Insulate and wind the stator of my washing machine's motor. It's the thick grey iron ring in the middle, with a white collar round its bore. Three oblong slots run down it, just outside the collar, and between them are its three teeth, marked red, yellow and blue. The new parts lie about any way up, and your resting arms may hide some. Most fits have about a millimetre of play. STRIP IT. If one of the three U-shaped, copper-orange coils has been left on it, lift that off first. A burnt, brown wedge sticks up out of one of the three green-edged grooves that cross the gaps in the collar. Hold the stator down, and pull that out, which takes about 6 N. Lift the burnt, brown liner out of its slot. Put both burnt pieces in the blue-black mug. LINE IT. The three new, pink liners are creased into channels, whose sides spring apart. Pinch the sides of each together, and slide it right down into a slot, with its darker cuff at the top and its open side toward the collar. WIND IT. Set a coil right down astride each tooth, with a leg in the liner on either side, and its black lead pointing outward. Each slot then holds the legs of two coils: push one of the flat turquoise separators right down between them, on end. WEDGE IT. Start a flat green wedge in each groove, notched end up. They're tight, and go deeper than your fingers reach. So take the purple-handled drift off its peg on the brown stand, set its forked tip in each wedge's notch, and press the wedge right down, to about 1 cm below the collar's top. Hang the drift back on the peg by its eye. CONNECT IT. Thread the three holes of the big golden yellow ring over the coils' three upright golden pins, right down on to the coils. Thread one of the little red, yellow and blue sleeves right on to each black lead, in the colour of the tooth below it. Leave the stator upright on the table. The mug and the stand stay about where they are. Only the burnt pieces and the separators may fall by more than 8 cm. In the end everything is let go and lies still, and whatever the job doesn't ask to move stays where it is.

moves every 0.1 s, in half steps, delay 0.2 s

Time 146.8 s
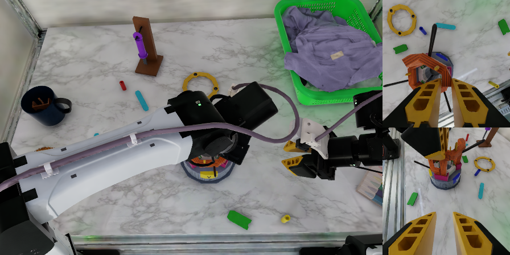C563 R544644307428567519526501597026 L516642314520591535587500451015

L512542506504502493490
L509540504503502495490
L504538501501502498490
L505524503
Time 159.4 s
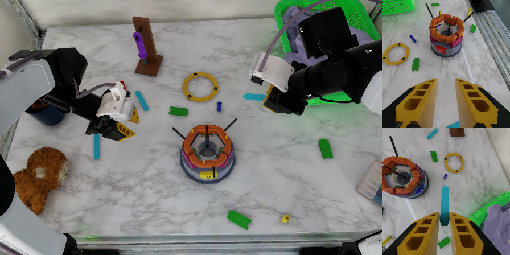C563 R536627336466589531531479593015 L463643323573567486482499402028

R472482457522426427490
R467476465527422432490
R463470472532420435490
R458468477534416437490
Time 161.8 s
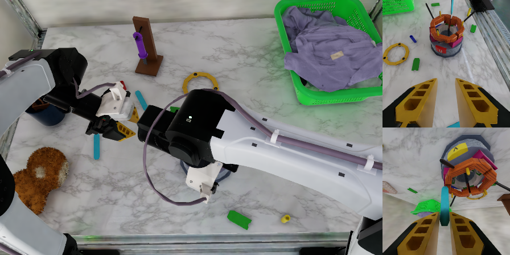C563 R513633312529586541413507548015 L463643323573567486482499402028

hold
R498504500
R500504500
R500504500
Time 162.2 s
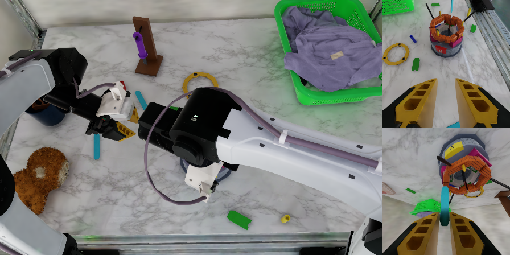C563 R512632312527586542412504548015 L463643323573567486482499402028

R502504500
R502504500
R502504500
R502504500
R502504500
R502504500
R502504500
hold
R502504500
R502504500
R500506498502502500490
R500508498504504501490
R498512499505506503490
R495512497505506505490
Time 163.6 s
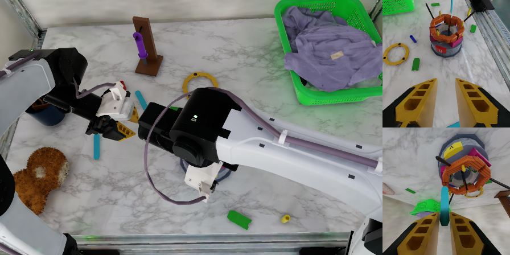C563 R513633312528586542412505548015 L463643323573567486482499402028

R495506497505506505490
R496502499505504505490
R498498499505504503490
hold
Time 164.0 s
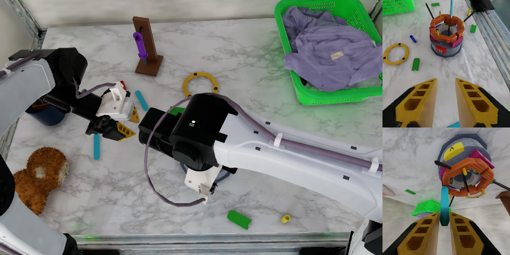C563 R512635312528586543413504549015 L463643323573567486482499402028

R500496498
R499496496
R500496498
hold
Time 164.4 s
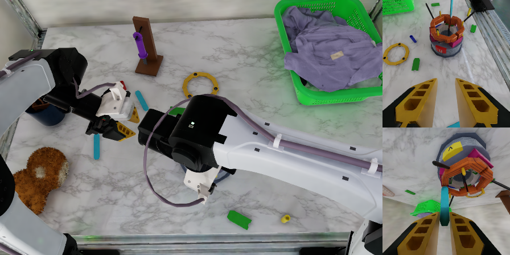C563 R512635312528585544413503550015 L463643323573567486482499402028

hold
hold
R500504500
R498510500498498499490
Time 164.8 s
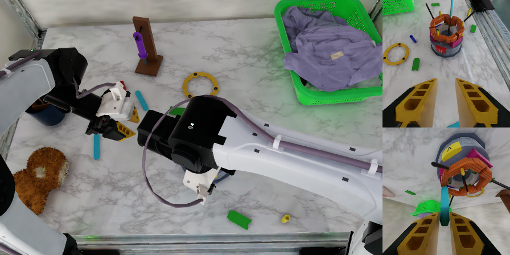C563 R512635312528585544414502551015 L463643323573567486482499402028

R496514501497498497490
R494518501497498495490
R494518499497498495490
R494518501497498495490
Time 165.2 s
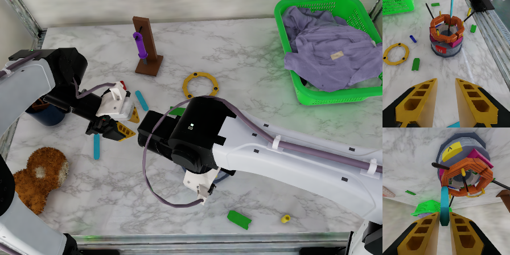C563 R512635312528585544414502551015 L463643323573567486482499402028

R494518501497498495490
R496518501497498495490
R494518501497498495490
R494518501497498495490
R496518501
R496514501
R496508501
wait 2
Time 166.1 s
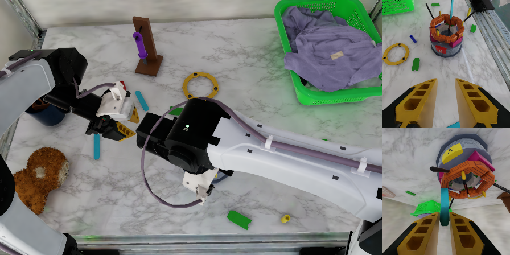C563 R512637312530585543414504551015 L463643323573567486482499402028

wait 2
R496506501
R494514501498500499490
R492520502497500497490
R492522502
R494514501
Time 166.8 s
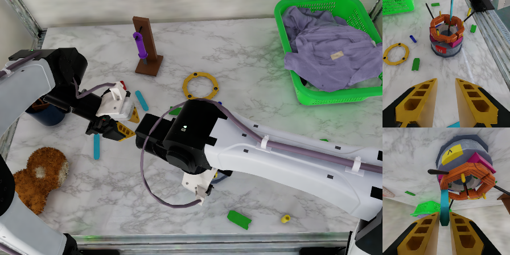C563 R511639312531585543414506550015 L463643323573567486482499402028

R496506501
hold
hold
hold
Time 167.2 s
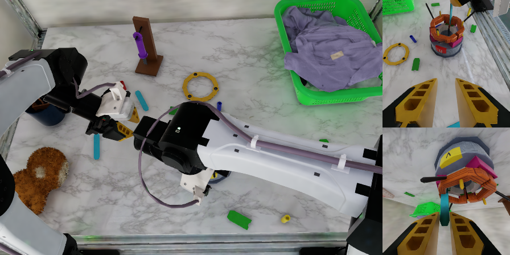C563 R510641312531585543414507550015 L463643323573567486482499402028

hold
R498510500501502506490
R493520504505502513490
R498534500507502513490
R503538497508504515490
